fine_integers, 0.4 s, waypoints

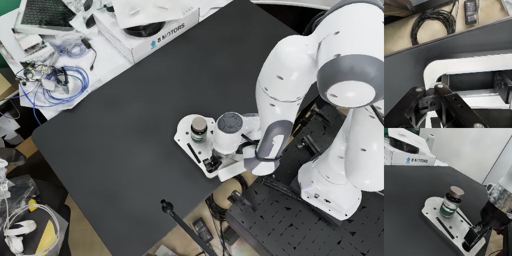R 301 192 12, -1 0 -100, 35 94 0, 56. Camera 118 527 1034, 32 -33 -89, -71 -70 0
30136,19172,1245,-5574,-30849,-32,5623

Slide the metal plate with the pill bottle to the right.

31505,13504,1245,-5423,-30867,-19,5717
